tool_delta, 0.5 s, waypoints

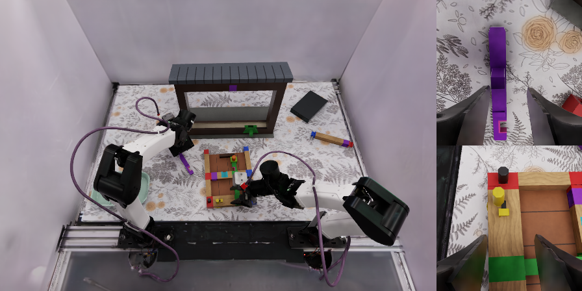R 33 883 315, -92 40 0, -3 -6 100, 48. L -173 892 518, -21 88 43, 85 -5 52, 39. Camera 949, -2 86 51, 100 2 0

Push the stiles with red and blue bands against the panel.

R501505513501500498499 L498498503501499501501
